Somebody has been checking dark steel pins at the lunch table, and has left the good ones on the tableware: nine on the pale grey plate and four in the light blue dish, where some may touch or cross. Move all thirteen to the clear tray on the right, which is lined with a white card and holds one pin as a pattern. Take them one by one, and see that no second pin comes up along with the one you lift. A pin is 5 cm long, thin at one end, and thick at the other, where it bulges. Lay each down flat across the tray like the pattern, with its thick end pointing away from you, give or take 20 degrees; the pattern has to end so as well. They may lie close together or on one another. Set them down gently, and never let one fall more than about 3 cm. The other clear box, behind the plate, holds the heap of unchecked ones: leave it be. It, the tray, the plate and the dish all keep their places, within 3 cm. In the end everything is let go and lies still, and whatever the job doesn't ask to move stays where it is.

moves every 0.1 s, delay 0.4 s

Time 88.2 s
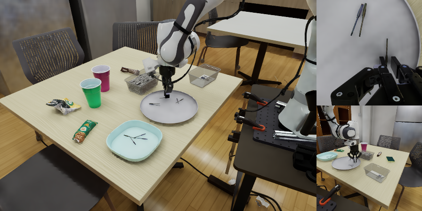C535 R509645469500600500479500598016e573494425

hold
R501499500
R502499500
R502499500
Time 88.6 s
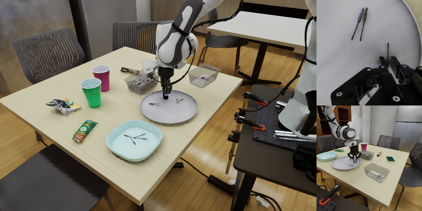C535 R508646469500600500478500598016e572495425

R502499500
R502499500
R502499500
R502499500
R501499500
R501500500
R501500500500500500484
R501500500500500500484
R501500500500500500487
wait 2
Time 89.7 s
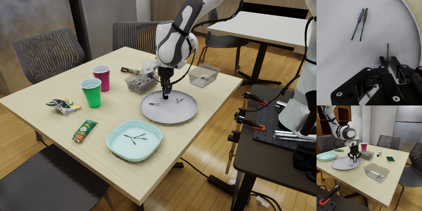C535 R508646469500600500478500598014e572495425

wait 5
R501494500
R501488500
R500480500
R500473499
R501470498
R503469496
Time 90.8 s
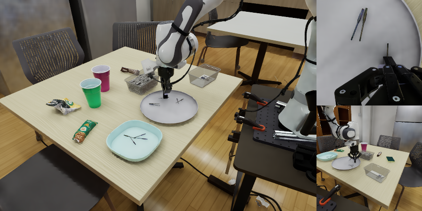C535 R508645469500600500478500598003e573494425

R504477495
R505485496500499497497
R505492496500499497497
R505496497500499497497
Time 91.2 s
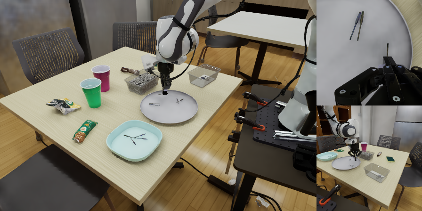C535 R507639470498600500479500598003e575492424

R504497498501499497497
R503497499501499497497
R502496499
R501497499
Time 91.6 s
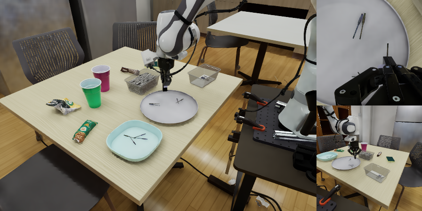C535 R507636470498600499479500598003e577489423

R500497499
hold
hold
hold
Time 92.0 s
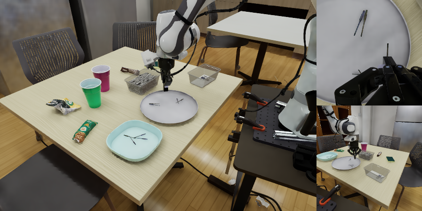C535 R508635469500600500477500597003e577489422

hold
hold
R508499507500493500497
R515497514500485500497
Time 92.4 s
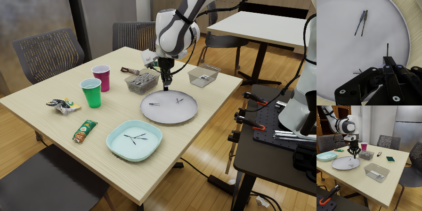C535 R508635469500600500478500598003e578489422

R522495520499478500497
R526492523499474501497
R527491523499472501497
R526490520499471501497
R524490518499470502497
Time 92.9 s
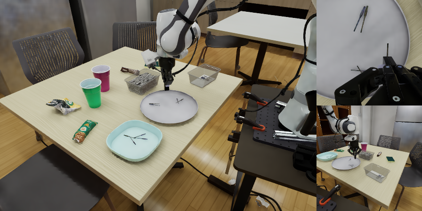C535 R510635471501600501471500596003e578488423

R523491517498470502497
R523491518499470502497
R524492519499470502497
R524492519499470502497
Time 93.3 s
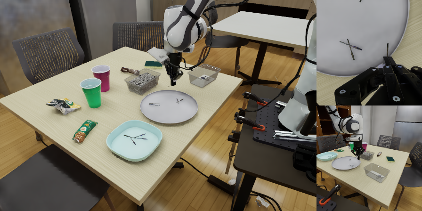C535 R518633479502600501448500585003e583486427

R523492519499470502497
R523492519499470502497
R523491519499470502497
R523491519499470502497
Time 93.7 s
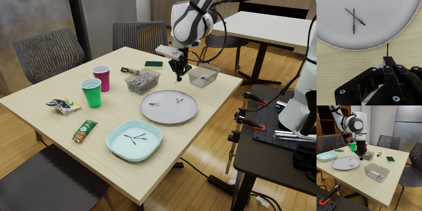C535 R526630486502600500426501567003e588483431

R523491519499470502497
R523492519499470502497
R524492519499470501497
R524492519499470501497
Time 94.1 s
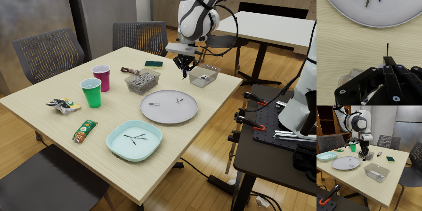C535 R534628493502600500409502541003e593481434

R524492519499470501497
R523491519499470501497
R523491519499470501497
R523492519499470501497
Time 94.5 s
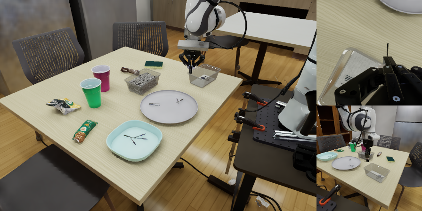C535 R541626499502600500402501517003e597480436

R523492520499470502497
R523496520499470502497
R523499520500470501497
R521507519500470501497
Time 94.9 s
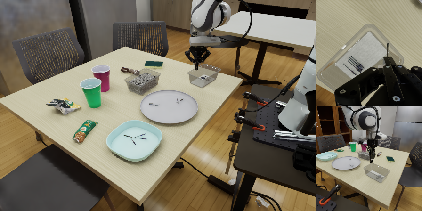C535 R550624506502600500401502486003e602479439

R517515517500470501497
R511524513499470501497
R506533511500470502497
R499539510500475502497
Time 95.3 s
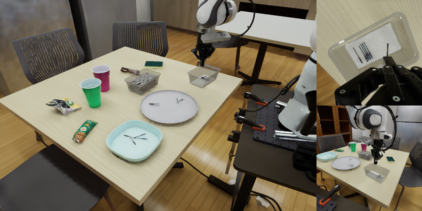C535 R558623512502600500409502459003e605479441

R495539509501481502497
R492532509501487502497
R491527510502491503497
R490523511502494503497
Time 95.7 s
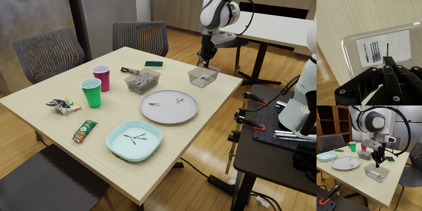C535 R563628514502600499423501436003e606481445

R491521512502496503497
R492517512501497503497
R492516511501498503497
R492515511501498503497
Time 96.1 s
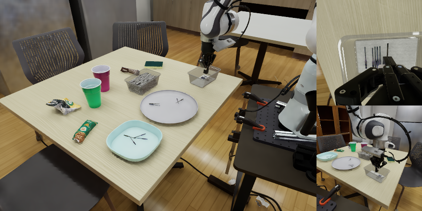C535 R563636513503600499430501429003e604484449

R492516511502498503497
R492514510502498503497
R492514510502498503497
R492514510501498503497
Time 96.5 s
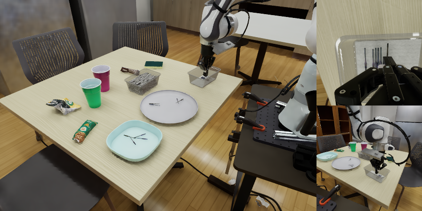C535 R563639513503600498430501429003e603486451

R492512510501498503497
R492510510502498503497
R492508510502498503497
R492507510502498503497
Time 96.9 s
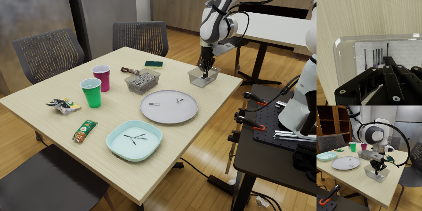C535 R563641514503600499430501429003e602487452

R492507510501498503497
R492507509501498503497
R494507508501498502497
R496506506
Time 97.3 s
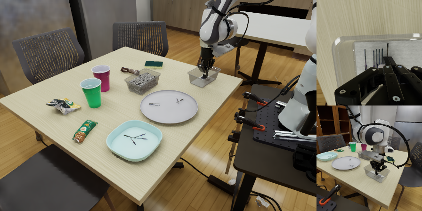C535 R563642514503600499430501429003e602488453

R497503503
R498501501
hold
R500498499
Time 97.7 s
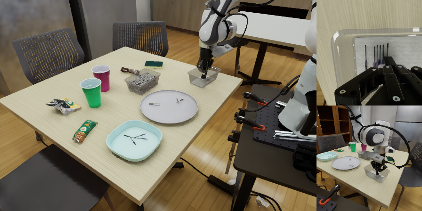C535 R562643516501600500431500428003e602489454

R501498499
R501498499
R501498498
R501498498
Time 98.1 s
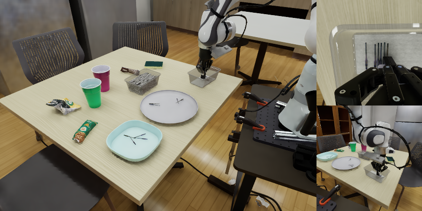C535 R561644516500600500432500427003e601490455

R501498498
R501498498
R501498498
R501498498500500500514
R501498498500500500507
R501498498500500500506
R501498498
R501499498
R501499498
hold
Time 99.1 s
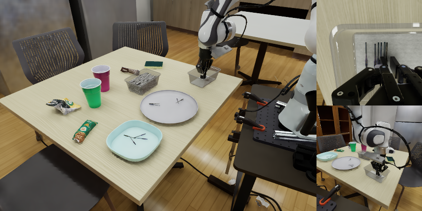C535 R561644517500600500432500427011e601490455

hold
hold
hold
hold
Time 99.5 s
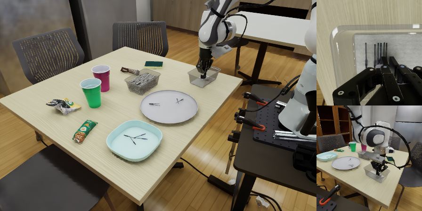C535 R561643516500600500432500427010e601490455

R500487500
R500474500
R500461500500503500500
R500452498499505500500
R497450491499508499500
R494452485499511499500
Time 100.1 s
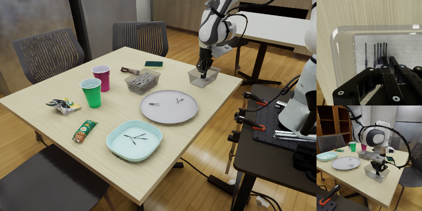C535 R561642516500600500432500427010e602489454

R486464474499513499506
R481476466499514499506
R477490461499514498505
R476501460499514498500
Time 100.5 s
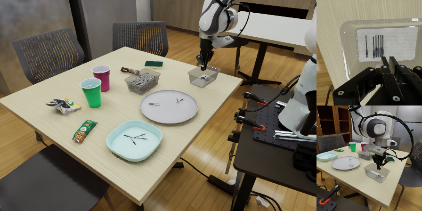C535 R559628517499600501428500431010e606482447

R475506462499514498500
R475509464500514498500
R474509467500514499500
R473509468501514500500
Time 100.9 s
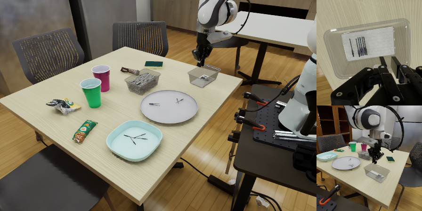C535 R553622508499600500421499438016e607478440

R472510468501514500500
R471511468501515500500
R470512467501515500500
R469513467501514500500
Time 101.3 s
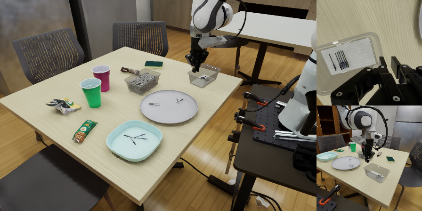C535 R544625494500600499414500449016e603477436

R468515468501514500500
R468516468501514500500
R470519471501514500500
R471522473501513500500
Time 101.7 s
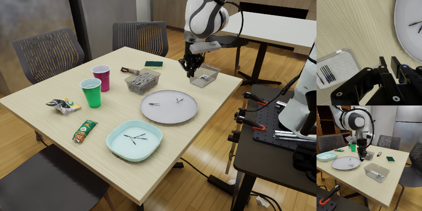C535 R537626484500600499409500459016e600478434

R479519484501510499500
R481522489501509499500
R483523494501509500500
R484521498501508500500
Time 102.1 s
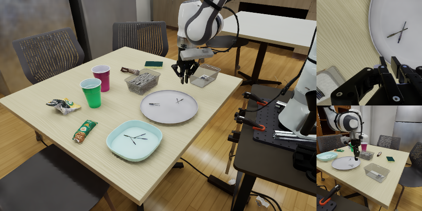C535 R528629472500600499404500471016e595479431

R486523500501507500500
R487522502501506500500
R488522503501505500500
R490518504501504499500
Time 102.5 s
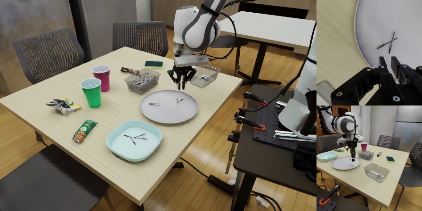C535 R525633467500600499403500477016e591481430

R490517504501503499500
R491516505501503500500
R491517505501503500500
R492515505501503500500
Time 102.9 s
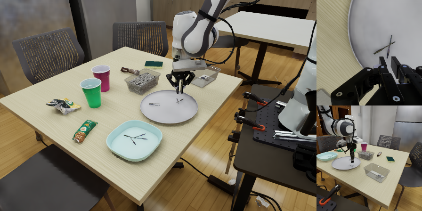C535 R524637466500600499402500480016e589483431

R492515505
R492515506
R492513506
R492511505
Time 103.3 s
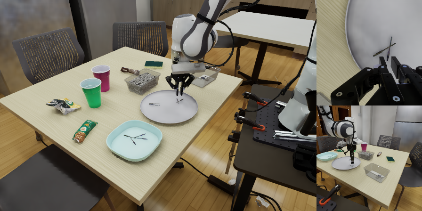C535 R524640465500600499402500481016e587485432

R492509505
R492508505
R492508505
R492508505
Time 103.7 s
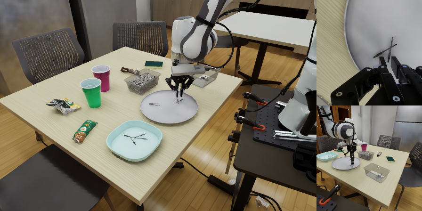C535 R524641465500600499402500481016e586485432

R494508504
R496506503
R498504502
hold
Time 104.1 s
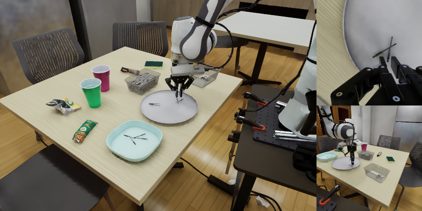C535 R523642466500600499402500482016e585486433

hold
R501498500
R501498500
R501498500
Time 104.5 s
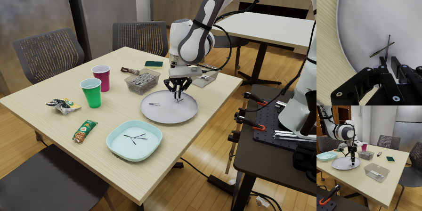C535 R522644467500600500401500483016e583488433

R501498500
R501498500
R501498500
R501498500
R501498500
R501501500
R501504500
R501506500
R501506501
R501506500
R501506500
R501506500
R501506500
R501506500
R501506501
R500504501
R500502501
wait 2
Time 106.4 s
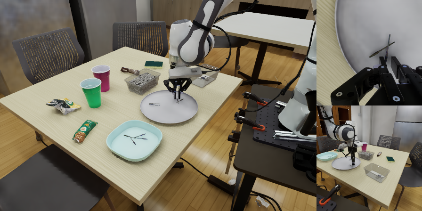C535 R522645467500600500401500483016e582489433

R499499501
hold
hold
hold
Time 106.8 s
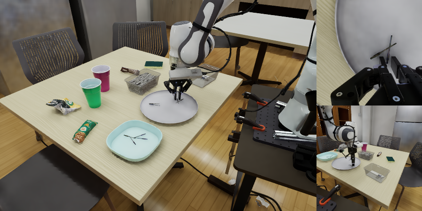C535 R522645467500600500401500483016e582489434

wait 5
R500500499500500500484
R500500499500500500484
R500500499500500500487
hold
hold
hold
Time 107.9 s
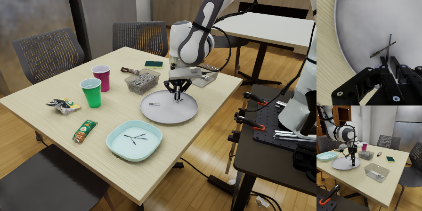C535 R522645467500600500401500483004e582489434

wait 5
R500494499
R500488499
R500480499
R501473499
R503469498
R505467497
R506474496
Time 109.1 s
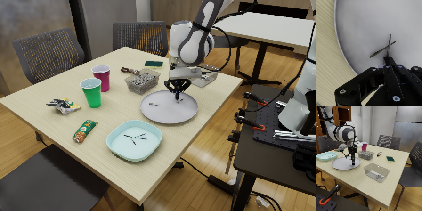C535 R521645467500600500401500483003e582489434

R508482495
R508490495
R508494495
R508496495
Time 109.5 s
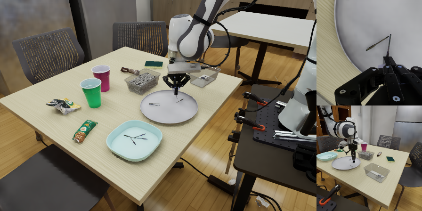C535 R520638468499600501401499483003e585486432

R507495496
R506495496
R504495498
R502496499
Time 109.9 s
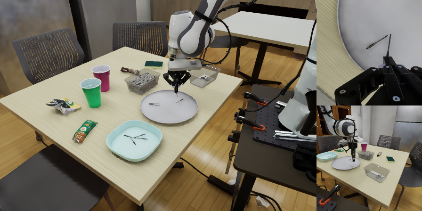C535 R520636468499600500401499483003e587484431

hold
hold
hold
R500502501
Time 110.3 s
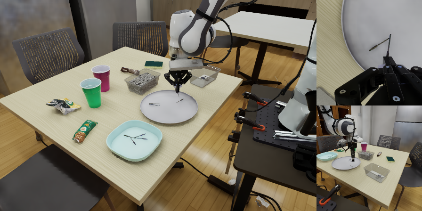C535 R522635467500600500401500483003e588483430

R499502501
R499502501
R499502501
R499502501
R499502501
R499502501
R506499511500497500498
R514496521500493500498
R521492531500490500498
R527489537500487500498
R529486539499486500498
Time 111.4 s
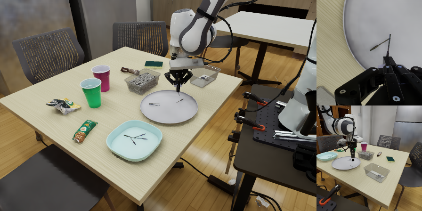C535 R522635467500600500401500483003e589482430

R530484537499486500498
R529482535499485500498
R528482534499485501498
R527483533499485501498
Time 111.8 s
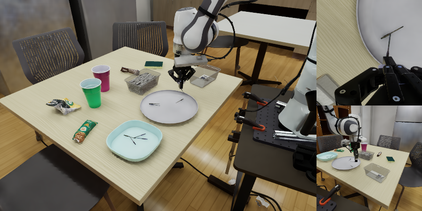C535 R528634477501600501403501474003e592482433

R527483533499485501498
R526484533499485501498
R525483534499485501498
R524483535499485501498
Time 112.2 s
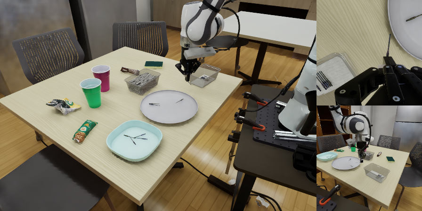C535 R536631487501600500407501464003e596481436

R523483535499485501498
R523485536499485501498
R523487536499485501498
R522496535499485501498
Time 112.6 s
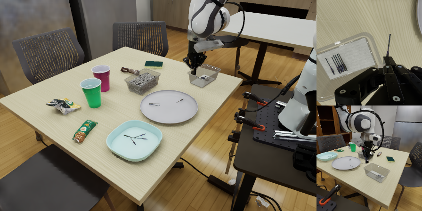C535 R546627499501600500413501451003e601479439

R521506534500485501498
R514520526499485501498
R507532520499485501498
R499528514500489501498
